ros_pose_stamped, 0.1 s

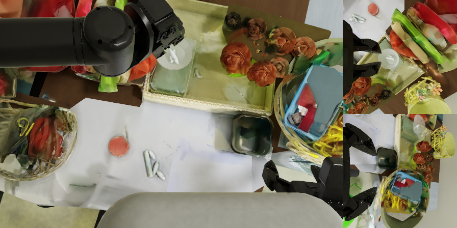R 272 -221 182, 57 10 -81, 16 -99 -1, 92. L 465 134 214, 20 -4 -98, 77 -62 18, 24. Camera 161 43 955, 19 5 -98, 27 -96 0
right_pose: {position: {x: 0.2716, y: -0.2215, z: 0.1825}, orientation: {x: -0.950, y: -0.073, z: -0.303, w: 0.029}}
right_gripper: {position: 0.0924}
left_pose: {position: {x: 0.4647, y: 0.1338, z: 0.2142}, orientation: {x: 0.895, y: 0.434, z: 0.083, w: 0.063}}
left_gripper: {position: 0.0238}

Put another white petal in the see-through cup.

left_pose: {position: {x: 0.3977, y: 0.1182, z: 0.1534}, orientation: {x: 0.895, y: 0.441, z: 0.041, w: 0.055}}
left_gripper: {position: 0.0241}
